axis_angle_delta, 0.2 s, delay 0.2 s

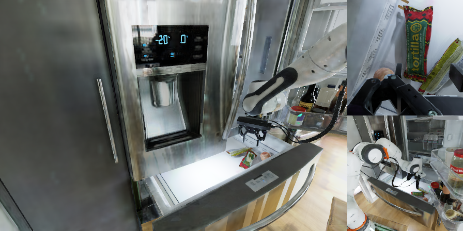R 531 -295 200, -6 0 -100, 99 16 -6, 68. Camera 268 547 747, 65 -63 -43, -70 -71 -2

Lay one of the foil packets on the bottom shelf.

position: -0.3 0.5 -3.8; rotation: 0.16 0.98 -0.08 1.5; gripper: 6.7
